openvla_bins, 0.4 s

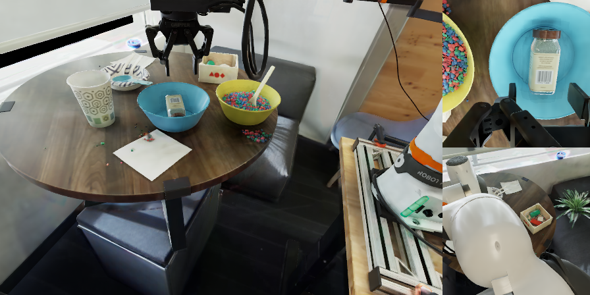R -93 -180 540, -7 74 66, -95 14 -26, 60. Camera 359, 9 -75 -65

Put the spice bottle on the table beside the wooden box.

124 141 137 127 130 128 172
